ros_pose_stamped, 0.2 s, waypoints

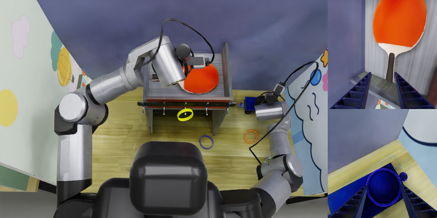R 543 -513 62, 56 -31 -77, -49 -87 -1, 63. L 500 -37 441, 48 -14 -87, -88 -9 -47, 46. Camera -24 -26 1255, 41 2 -91, 2 -100 -2
right_pose: {position: {x: 0.5430, y: -0.5132, z: 0.0617}, orientation: {x: 0.908, y: -0.242, z: 0.331, w: 0.084}}
right_gripper: {position: 0.0632}
left_pose: {position: {x: 0.5004, y: -0.0371, z: 0.4409}, orientation: {x: -0.701, y: 0.664, z: -0.230, w: 0.121}}
left_gripper: {position: 0.0464}

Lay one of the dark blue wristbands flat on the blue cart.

right_pose: {position: {x: 0.5419, y: -0.5154, z: 0.0611}, orientation: {x: 0.908, y: -0.242, z: 0.330, w: 0.085}}
right_gripper: {position: 0.0220}
left_pose: {position: {x: 0.5006, y: -0.0370, z: 0.4410}, orientation: {x: -0.701, y: 0.664, z: -0.230, w: 0.121}}
left_gripper: {position: 0.0475}
